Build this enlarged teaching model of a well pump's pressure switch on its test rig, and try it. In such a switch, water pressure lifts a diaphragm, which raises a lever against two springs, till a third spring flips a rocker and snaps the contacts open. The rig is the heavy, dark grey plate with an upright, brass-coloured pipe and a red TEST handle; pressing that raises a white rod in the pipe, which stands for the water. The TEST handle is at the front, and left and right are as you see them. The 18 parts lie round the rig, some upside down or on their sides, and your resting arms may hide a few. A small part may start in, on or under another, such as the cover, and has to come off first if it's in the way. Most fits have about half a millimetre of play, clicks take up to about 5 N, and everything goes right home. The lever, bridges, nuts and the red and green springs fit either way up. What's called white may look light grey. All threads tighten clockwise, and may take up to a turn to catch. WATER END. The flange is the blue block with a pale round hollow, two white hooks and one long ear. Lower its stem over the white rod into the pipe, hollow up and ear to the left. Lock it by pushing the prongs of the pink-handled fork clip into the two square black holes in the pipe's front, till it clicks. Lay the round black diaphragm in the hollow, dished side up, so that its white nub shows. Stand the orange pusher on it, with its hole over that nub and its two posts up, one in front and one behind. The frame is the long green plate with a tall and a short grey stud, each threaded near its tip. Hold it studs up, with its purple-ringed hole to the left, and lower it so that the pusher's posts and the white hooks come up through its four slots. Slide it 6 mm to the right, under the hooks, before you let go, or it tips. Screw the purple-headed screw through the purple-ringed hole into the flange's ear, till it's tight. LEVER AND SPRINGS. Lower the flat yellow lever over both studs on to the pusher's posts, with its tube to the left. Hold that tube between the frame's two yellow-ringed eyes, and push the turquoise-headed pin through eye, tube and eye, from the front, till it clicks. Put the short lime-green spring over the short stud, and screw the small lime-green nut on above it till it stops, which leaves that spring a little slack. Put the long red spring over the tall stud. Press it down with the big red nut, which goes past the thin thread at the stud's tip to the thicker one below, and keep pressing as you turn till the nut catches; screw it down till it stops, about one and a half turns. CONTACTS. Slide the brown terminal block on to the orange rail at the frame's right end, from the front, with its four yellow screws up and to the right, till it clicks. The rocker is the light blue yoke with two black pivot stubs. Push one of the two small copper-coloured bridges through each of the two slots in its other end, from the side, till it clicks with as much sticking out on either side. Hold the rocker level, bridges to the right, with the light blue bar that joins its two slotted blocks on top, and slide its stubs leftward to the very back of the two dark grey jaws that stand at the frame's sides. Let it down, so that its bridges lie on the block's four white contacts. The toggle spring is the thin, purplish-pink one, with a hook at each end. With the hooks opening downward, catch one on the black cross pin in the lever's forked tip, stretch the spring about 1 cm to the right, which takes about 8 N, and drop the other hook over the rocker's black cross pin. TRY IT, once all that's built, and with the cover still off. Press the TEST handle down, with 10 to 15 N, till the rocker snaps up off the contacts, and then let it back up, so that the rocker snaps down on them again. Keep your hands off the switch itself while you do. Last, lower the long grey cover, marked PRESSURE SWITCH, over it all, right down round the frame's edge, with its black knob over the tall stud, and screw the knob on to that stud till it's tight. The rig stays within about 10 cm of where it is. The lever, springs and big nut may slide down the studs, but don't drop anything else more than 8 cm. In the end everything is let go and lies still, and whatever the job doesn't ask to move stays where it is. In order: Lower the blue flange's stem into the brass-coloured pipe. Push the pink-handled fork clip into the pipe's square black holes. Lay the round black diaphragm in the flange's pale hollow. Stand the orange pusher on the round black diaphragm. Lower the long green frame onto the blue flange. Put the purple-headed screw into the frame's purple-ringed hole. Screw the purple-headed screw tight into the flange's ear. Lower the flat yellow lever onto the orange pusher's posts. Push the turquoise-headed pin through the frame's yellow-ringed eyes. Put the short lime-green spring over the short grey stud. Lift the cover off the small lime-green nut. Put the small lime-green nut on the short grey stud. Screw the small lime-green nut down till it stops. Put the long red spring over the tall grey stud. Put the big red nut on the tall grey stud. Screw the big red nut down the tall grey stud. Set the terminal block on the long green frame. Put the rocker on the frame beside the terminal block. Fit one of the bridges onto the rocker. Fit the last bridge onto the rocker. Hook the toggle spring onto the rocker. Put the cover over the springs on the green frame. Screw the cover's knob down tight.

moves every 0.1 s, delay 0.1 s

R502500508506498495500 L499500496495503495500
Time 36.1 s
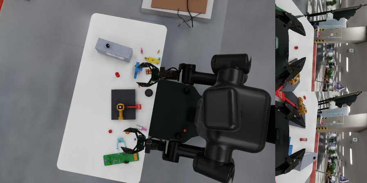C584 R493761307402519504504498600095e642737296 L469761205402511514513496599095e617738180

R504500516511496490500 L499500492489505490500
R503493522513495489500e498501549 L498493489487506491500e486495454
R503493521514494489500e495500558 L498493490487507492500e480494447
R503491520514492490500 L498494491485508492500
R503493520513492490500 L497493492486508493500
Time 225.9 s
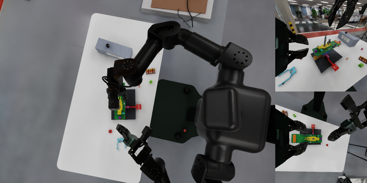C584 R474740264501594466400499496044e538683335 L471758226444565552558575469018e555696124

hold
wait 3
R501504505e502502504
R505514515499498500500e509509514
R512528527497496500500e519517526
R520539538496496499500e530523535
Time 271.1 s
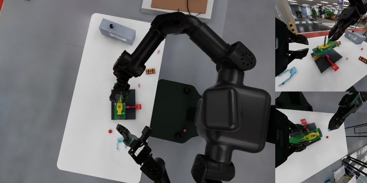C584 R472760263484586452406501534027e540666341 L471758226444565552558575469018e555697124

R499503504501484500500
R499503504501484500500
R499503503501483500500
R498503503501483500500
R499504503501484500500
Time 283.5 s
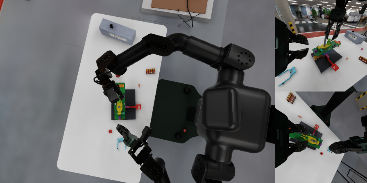C584 R472761264524587456412500453027e532678322 L471758226444565552558575469018e555697124

hold
hold
R500500500500500500473
R500500500500500500473
R500500500500500500482
R500500500500500500483
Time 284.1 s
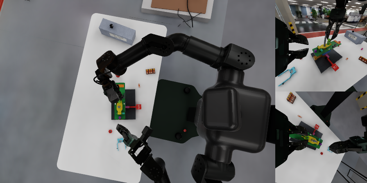C584 R472761264524587456412500453018e532677323 L471758226444565552558575469018e555697124

R500500500500500500483
R500500500500500500483
R500500500500507500490
R501500500500515500490
R503500501500517500490
R503500501500516500490
R503500500500516499490
R503500500500517499490
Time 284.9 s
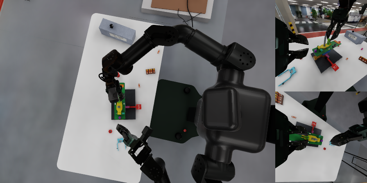C584 R471761264511587451402500479018e535671332 L471758226444565552558575469018e555697124

R502500500500517500490
R502500500500517500490
R502500500500517500490
R502500500500516500490
R502500500500516500490
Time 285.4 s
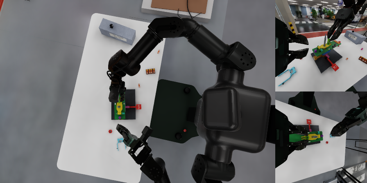C584 R471761264494587450401500512018e539668339 L471758226444565552558575469018e555697124

R502500500500517500490
R502500500500517500490
R502500499500517500490
R502500499500517500490
R502500499500516500490
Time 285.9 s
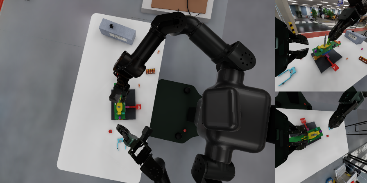C584 R471761264480587454408500540018e541668342 L471758226444565552558575469018e555697124

R502500499499509499490
R502500499
hold
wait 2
R501500500500500500514
R501500500500500500510
